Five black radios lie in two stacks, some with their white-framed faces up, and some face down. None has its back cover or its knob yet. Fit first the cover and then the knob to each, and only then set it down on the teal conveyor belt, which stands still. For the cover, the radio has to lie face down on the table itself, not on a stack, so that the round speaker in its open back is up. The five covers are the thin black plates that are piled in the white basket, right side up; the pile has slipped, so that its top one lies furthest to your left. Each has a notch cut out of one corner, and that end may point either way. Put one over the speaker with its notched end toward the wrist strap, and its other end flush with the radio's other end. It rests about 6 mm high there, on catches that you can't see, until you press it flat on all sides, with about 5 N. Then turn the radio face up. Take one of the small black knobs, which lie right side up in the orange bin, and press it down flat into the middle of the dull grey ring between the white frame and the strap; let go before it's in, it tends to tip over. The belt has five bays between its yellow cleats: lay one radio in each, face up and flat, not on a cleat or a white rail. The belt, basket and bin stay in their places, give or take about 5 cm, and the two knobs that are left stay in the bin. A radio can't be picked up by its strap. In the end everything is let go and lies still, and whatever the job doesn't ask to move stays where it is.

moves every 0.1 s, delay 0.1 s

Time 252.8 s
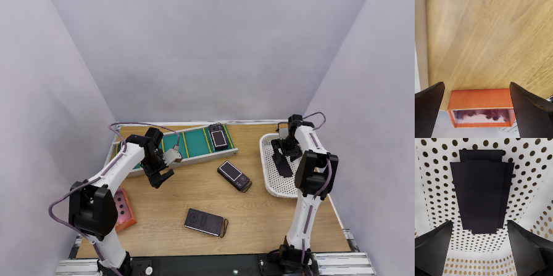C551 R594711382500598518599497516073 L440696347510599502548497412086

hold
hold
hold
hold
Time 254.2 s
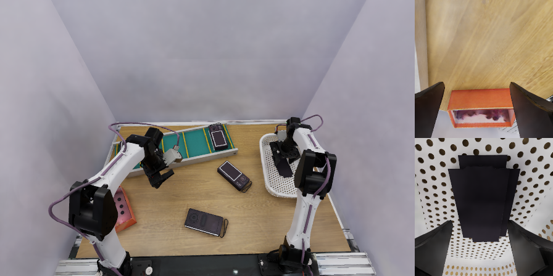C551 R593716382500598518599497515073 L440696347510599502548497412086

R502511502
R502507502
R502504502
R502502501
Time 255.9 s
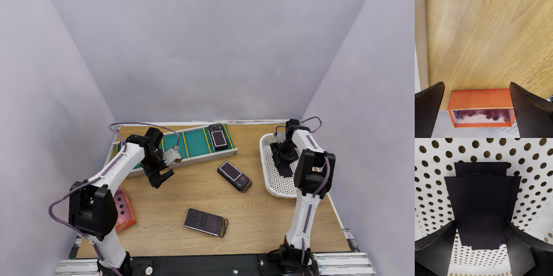C551 R594719383501598518599497515062 L440696347510599502548497412086

R498501499500500501488
R499501499
R498501499
R498484499
R498467499
R498440499502500500490
R499414501504500500490
R485404495505496499490
R471403484503492499490
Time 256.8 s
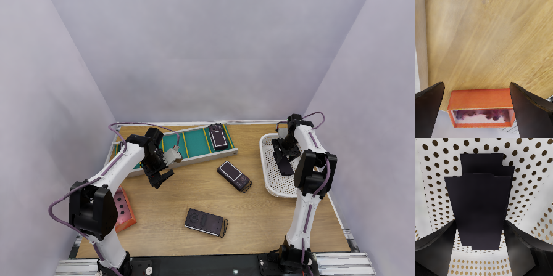C551 R594708384500598519599497515062 L440696347510599502548497412086

R446426466500486500490
R427443458499480500490
R419459453500477500490
R420469454501476500490
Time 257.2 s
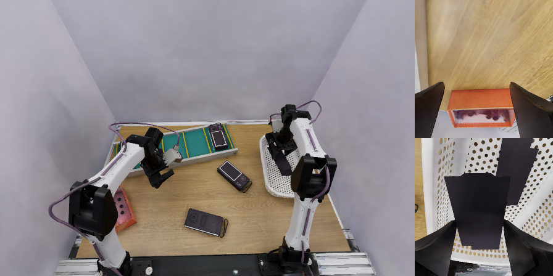C551 R578693377497599517596498528062 L440696347510599502548497412086

R425476457503477500490
R428478461505477500490
R429478462507478501490
R429477462508478501490
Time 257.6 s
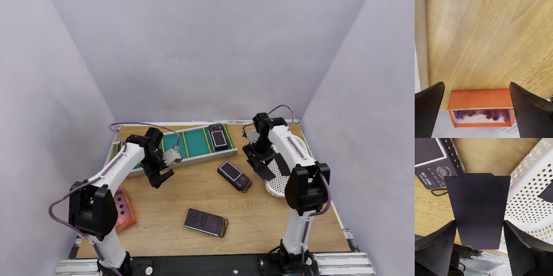C551 R552692360493599510585501552062 L440696347510599502548497412086

R431478459508479502490
R432479457507479502490
R434480455507480502490
R435480454507480502490
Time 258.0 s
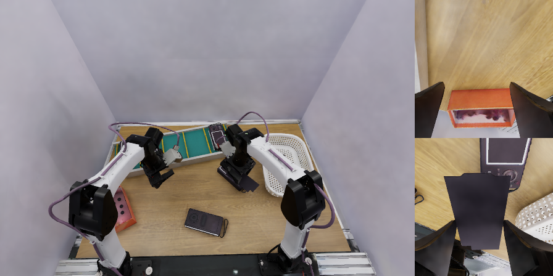C551 R528691345490599508569501573062 L440696347510599502548497412086

R437481452507480502490
R439481451506480503490
R441481450506481503490
R441481451506481503490
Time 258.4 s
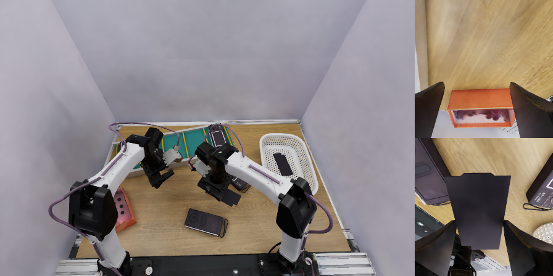C551 R507690326488599505548501588062 L440696347510599502548497412086

R445491458506483503490
R450502466505485503490
R470523481504491501490
R482535495505496501490
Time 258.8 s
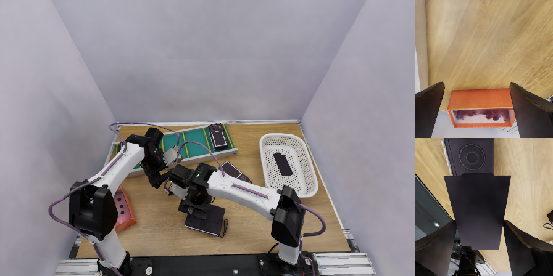C551 R490691309485599503528501596062 L440696347510599502548497412086

R492533504505500502490
R494526508505501503490
R491510511506501504490
R491500511506501504490
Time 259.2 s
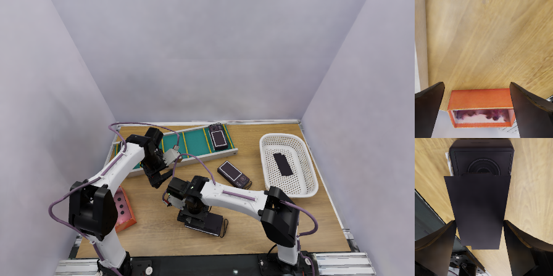C551 R489704306487599502526502597062 L440696347510599502548497412086

R493494509506500503490
R496493509505501502490
R498493508504501501490
R499493507504501501490
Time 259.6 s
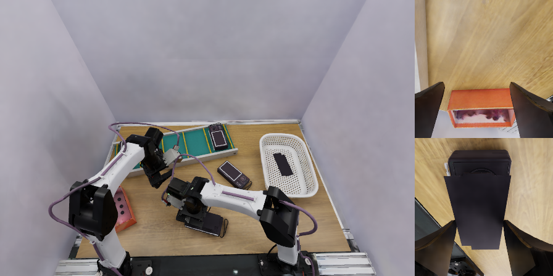C551 R487705307484599504526501597062 L440696347510599502548497412086

R499494506504500501490
R498494504503500501490
R498494504
R498494502
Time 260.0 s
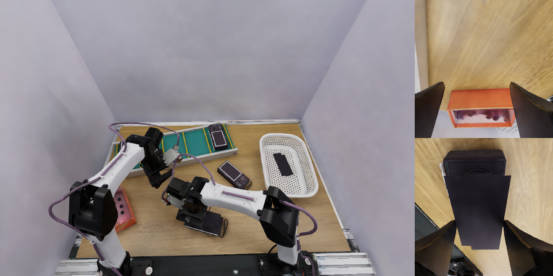C551 R488705308485599506526498596062 L440696347510599502548497412086

R498494502
R497494501
R497494501
R498494500
R499496500
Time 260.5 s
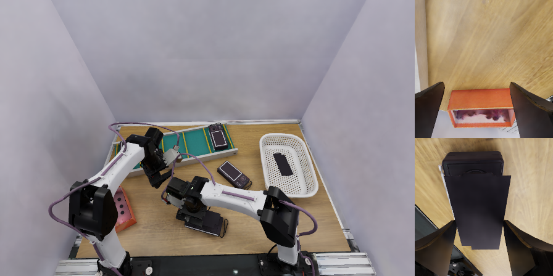C551 R487704309484599507527497596062 L440696347510599502548497412086

R501497499
R501497499
R501497499
R501498499
R501498499
hold
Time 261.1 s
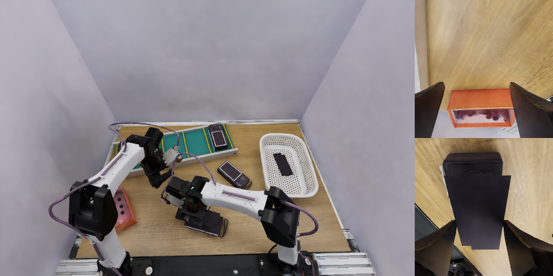C551 R487703309483598507527497596062 L440696347510599502548497412086

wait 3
R501507498
R500513498499499499490
R500517497
R501520497
R501519497
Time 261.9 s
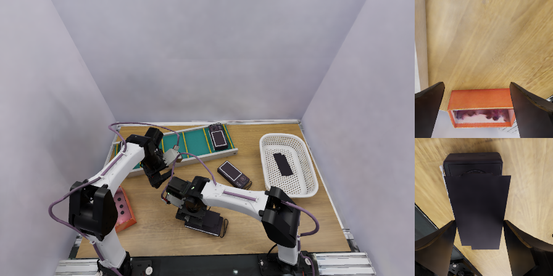C551 R487704309483598508527497596062 L440696347510599502548497412086

R500515498
R499512499
R499512498
R500516498
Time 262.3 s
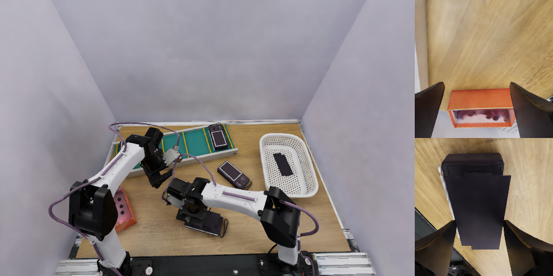C551 R487705309483598508527497596062 L440696347510599502548497412086

R500520498
R501521498
R500522498
R500519498
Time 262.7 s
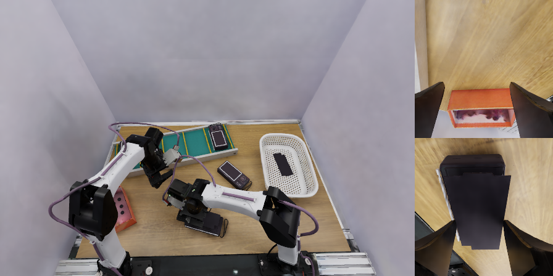C551 R487707308483598508527497596062 L440696347510599502548497412086

R500517498
R500514498499499498525
R500513498499499498525
R501514498499499497522
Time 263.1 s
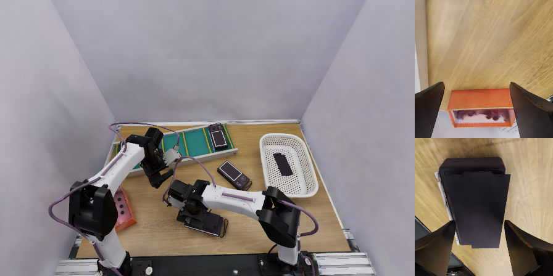C551 R487708309482598508527497596074 L440696347510599502548497412086

R501514497499499497500
R502513498499499497500
R502511497499499497500
R501506498
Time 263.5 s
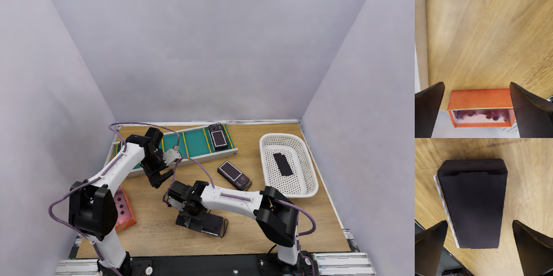C551 R487711308483598507526497596086 L440696347510599502548497412086

R499488500
R499473500
R499466501
R498462501
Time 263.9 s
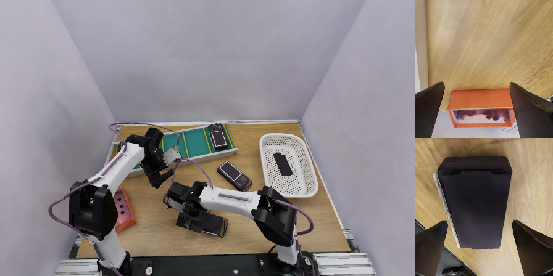C551 R487710308485599506526498597086 L440696347510599502548497412086

R501470500
R503477499
R503482499
R501482500
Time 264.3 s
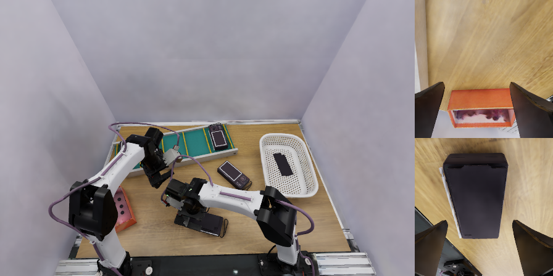C551 R487706308486599506526498597086 L440696347510599502548497412086

R499482501
R498482501501500503500
R497484502501500503500
R498487501501500503500
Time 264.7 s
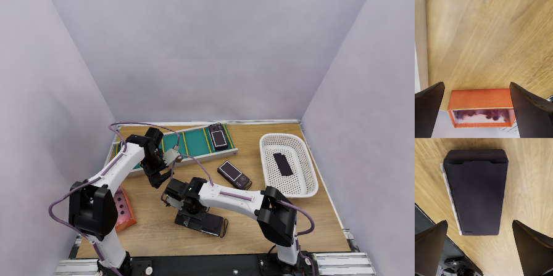C551 R488705308487599506526498597086 L440696347510599502548497412086

R500491501
R501496500
hold
R500503501
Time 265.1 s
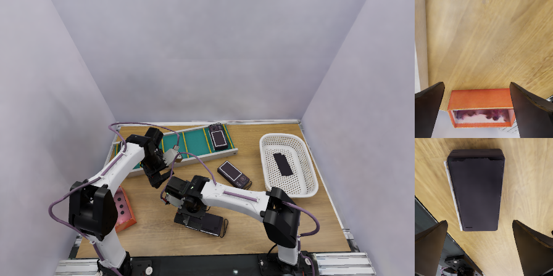C551 R487701308484598507526497597086 L440696347510599502548497412086

R500503501
R500503501
R500503501
R500503501
R500503501
R500503501
R500503500
R500503500
R500511500500500500460
R501519500500500500460
R502526499499500500460
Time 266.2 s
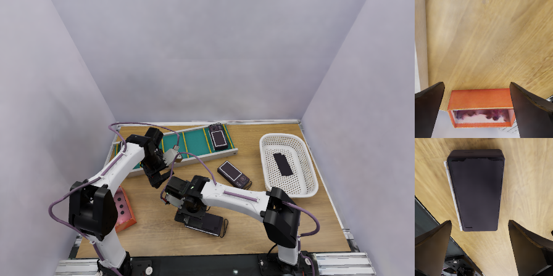C551 R487702308484598507526497597061 L440696347510599502548497412086

R503529499499500500484
R500526499499500501489
R498524499
R501524498498500498500
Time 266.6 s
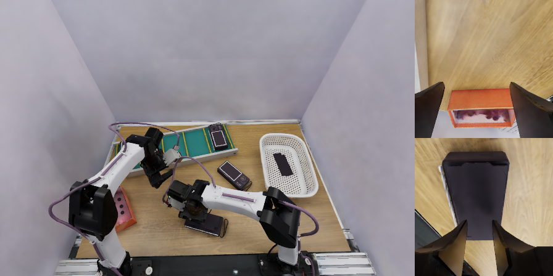C551 R488708307483598507525497597033 L440696347510599502548497412086

R506526496497500496500
R512531493495500492500
R517535490494500490500
R523540488493500487500
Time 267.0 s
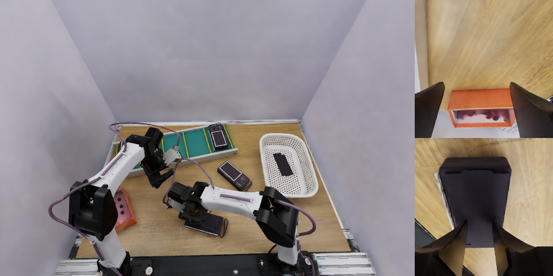C551 R488711308484598507525497597033 L440696347510599502548497412086

R529546484491500485500
R528544485492500485500
R528543485492500485500
R519531489494500490500
R511519493496500494500
R505508496498500498500
R499498499500501501500
R499481499
R500464499
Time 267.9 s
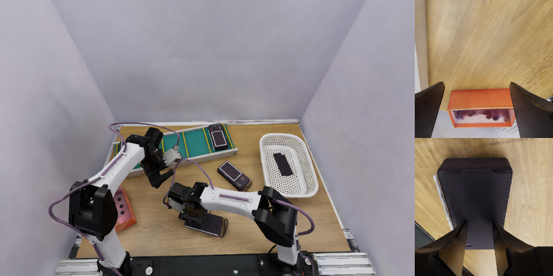C551 R488712307484599507525497597033 L440696347510599502548497412086

R505447506497511509500
R511437512495521518500
R521444517491534527500
R525454520488542533500
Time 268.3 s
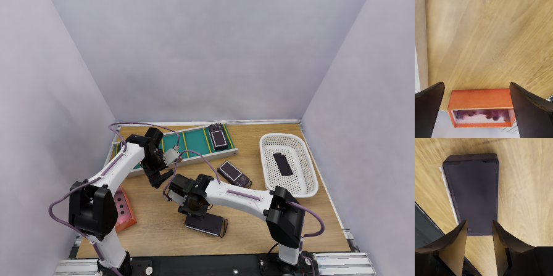C551 R488699311475597508534501594033 L440696347510599502548497412086

R525472518485545536500
R517480519485545539500
R511478522486544544540
R510472526488543548540
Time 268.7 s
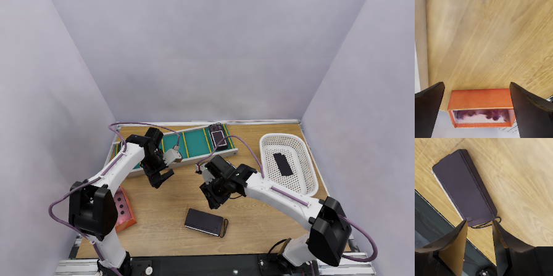C551 R501689320453587516569525568038 L440696347510599502548497412086

R513465529490541551540
R517461531492538554516
R524457530494534556511 L517501491499507500500
R530454529496531558500 L533503482498514500500
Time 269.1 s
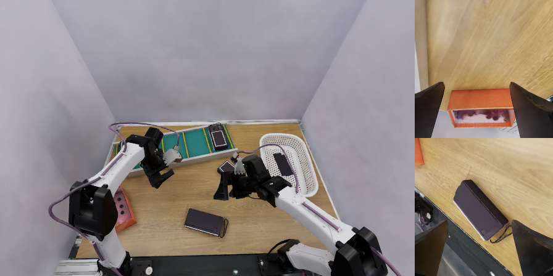C551 R513684330433564537574561529085 L441696347510599502548497412086

R541447526499527559500 L557506469496523500500
R548440521503523560500 L570508459495528499500
R551438513507515554500 L574509453494530499500
R549438504511508548500 L573511449492530499500
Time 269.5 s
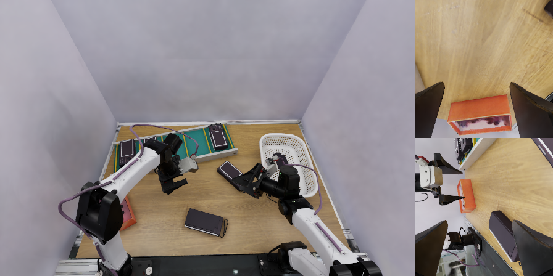C551 R533676340429529564539592501086 L459696340510599499527496404086

R536444496513502537500 L571513447491530499500
R528455492512499528500 L570515447490530500500
R516467488509497518500 L566511452492527499500
R505474488508495510500 L561506456493525499500
